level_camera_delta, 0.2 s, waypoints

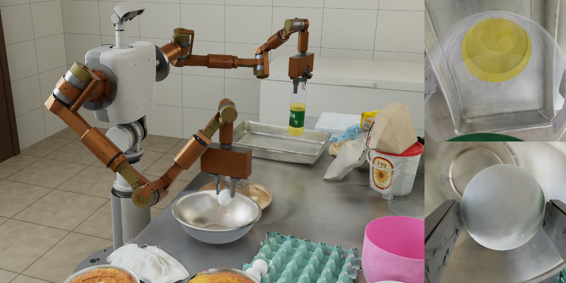R 43 695 1440, 0 100 0, 90 0 -44, 41. L 388 542 2169, -1 100 1, -58 0 -81, 70. Camera 850, 0 34 94, 100 0 0

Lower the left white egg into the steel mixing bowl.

R487528524500500500497 L547501542499499499496
